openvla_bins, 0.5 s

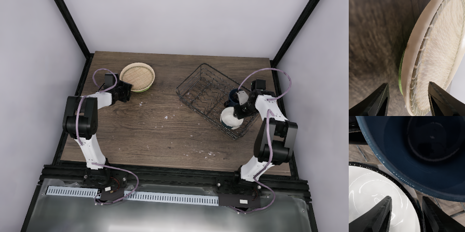R 319 -10 1037, -17 25 95, 94 -25 23, 31. L -240 -146 1140, 32 -26 91, 25 -90 -34, 42. Camera 990, -1 -46 -89

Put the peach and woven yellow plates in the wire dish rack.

122 117 85 127 128 128 91 128 128 129 128 128 128 123
